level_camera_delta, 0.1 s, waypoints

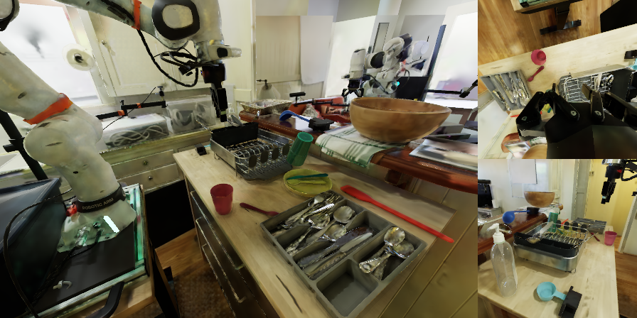R -67 132 601, 6 100 2, -29 0 96, 64. Camera 426, -2 44 90, 100 5 0

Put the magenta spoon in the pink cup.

R519548473499519501475
